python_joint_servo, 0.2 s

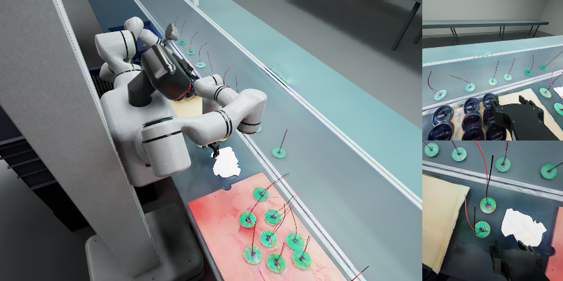R joints 89 109 -143 -80 -102 -81 258, 224 36 54, 0 2 -100, 27 -96 -2, 64. L joints 6 -97 35 107 109 103 -143, 304 421 175, 66 -20 -72, -27 -96 2, 64. Camera -69 -610 869, 29 62 -73, 91 -42 0
right.servo_j([1.558, 1.895, -2.494, -1.404, -1.779, -1.408, 4.500])
right.gripper.move(0.064)
left.servo_j([0.100, -1.691, 0.604, 1.868, 1.910, 1.792, -2.497])
left.gripper.move(0.064)

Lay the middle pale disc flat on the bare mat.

right.servo_j([1.390, 1.719, -2.538, -1.654, -1.816, -1.413, 4.524])
left.servo_j([0.090, -1.647, 0.663, 1.936, 1.979, 1.869, -2.640])
